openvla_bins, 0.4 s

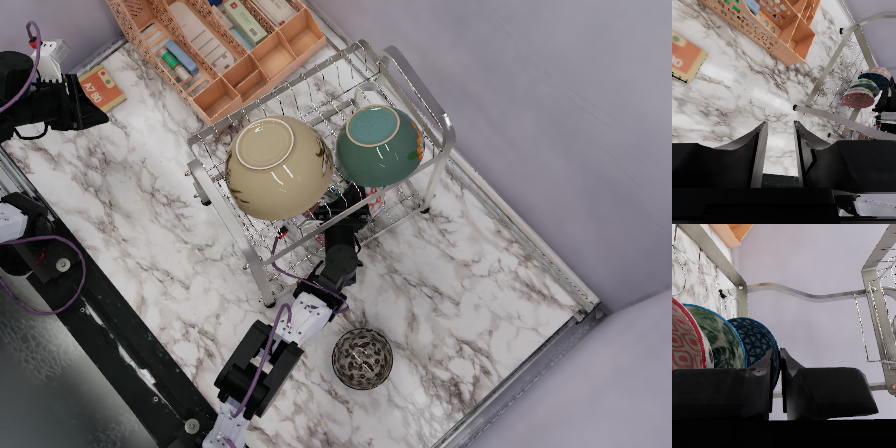R 35 -74 1487, -5 -96 27, 18 -27 -95, 5. L -453 -207 1450, 60 -28 75, 80 14 -59, 35. Camera 1592, 0 -25 -97

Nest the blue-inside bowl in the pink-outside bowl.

145 125 102 133 117 135 0 128 128 128 128 128 128 107
